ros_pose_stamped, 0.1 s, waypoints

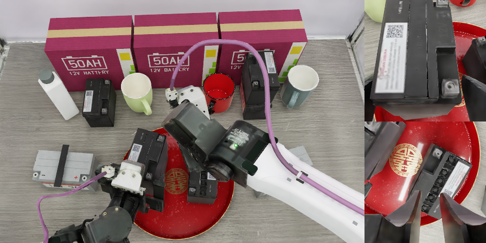R 262 -23 188, 52 20 -83, 40 -92 2, 18. L 236 95 143, 94 -27 -21, -28 -96 1, 86. Camera 1 0 858, 45 1 -89, 0 -100 -1
right_pose: {position: {x: 0.2621, y: -0.0226, z: 0.1875}, orientation: {x: -0.936, y: -0.197, z: -0.287, w: 0.049}}
right_gripper: {position: 0.0184}
left_pose: {position: {x: 0.2361, y: 0.0952, z: 0.1430}, orientation: {x: 0.771, y: -0.107, z: 0.621, w: 0.090}}
left_gripper: {position: 0.0864}

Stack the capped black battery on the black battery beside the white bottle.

right_pose: {position: {x: 0.2645, y: -0.1656, z: 0.1706}, orientation: {x: -0.920, y: -0.068, z: -0.382, w: 0.047}}
right_gripper: {position: 0.0322}
left_pose: {position: {x: 0.2630, y: 0.0894, z: 0.1479}, orientation: {x: 0.872, y: -0.129, z: 0.468, w: 0.061}}
